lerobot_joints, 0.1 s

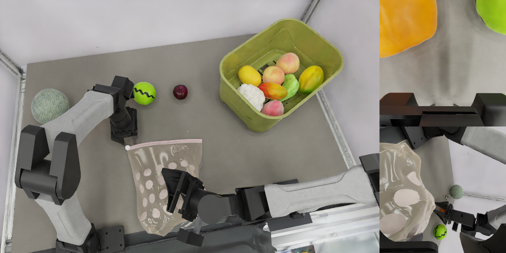R joints 87 70 31 11 24 -78, 127 29 155, 45 78 -43, 21 37 90, 72. L joints -23 116 80 -53 0 -20, 296 161 19, 0 0 -100, -6 -100 0, 36. Camera -10 10 826, 37 -8 -92, -19 -98 1
{"right_j1.pos": 86.7, "right_j2.pos": 69.8, "right_j3.pos": 30.7, "right_j4.pos": 11.4, "right_j5.pos": 23.8, "right_j6.pos": -77.8, "right_grip.pos": 97, "left_j1.pos": -23.0, "left_j2.pos": 115.9, "left_j3.pos": 79.7, "left_j4.pos": -53.5, "left_j5.pos": 0.2, "left_j6.pos": -20.0, "left_grip.pos": 48}

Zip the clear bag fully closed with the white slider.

{"right_j1.pos": 86.8, "right_j2.pos": 70.4, "right_j3.pos": 29.1, "right_j4.pos": 10.1, "right_j5.pos": 23.5, "right_j6.pos": -77.1, "right_grip.pos": 100, "left_j1.pos": -22.6, "left_j2.pos": 115.2, "left_j3.pos": 77.8, "left_j4.pos": -53.6, "left_j5.pos": 0.2, "left_j6.pos": -19.6, "left_grip.pos": 49}
